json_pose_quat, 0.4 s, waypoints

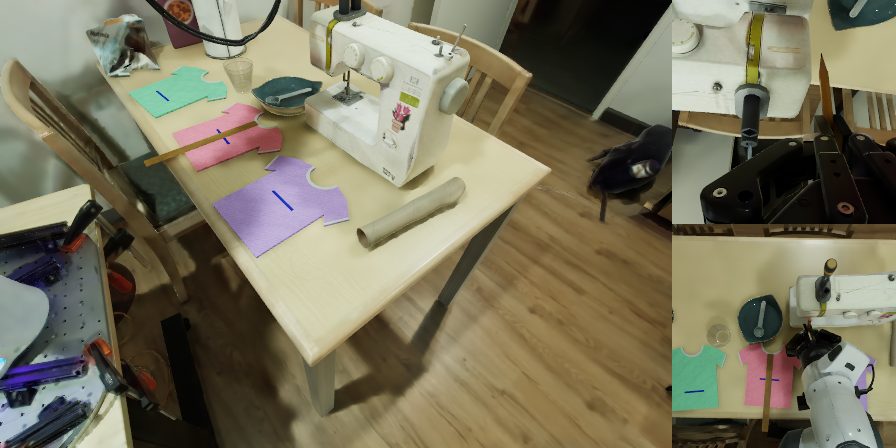R 640 272 391, 60 20 -77, -33 94 -1, 7. Camera 351 -428 552, 32 53 -78, 86 -50 1
{"arm": {"position": [0.640, 0.272, 0.391], "rotation": [0.333, -0.158, 0.928, 0.052], "gripper": 0.007}}

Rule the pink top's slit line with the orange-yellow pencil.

{"arm": {"position": [0.606, 0.343, 0.243], "rotation": [0.255, -0.170, 0.951, 0.044], "gripper": 0.000}}
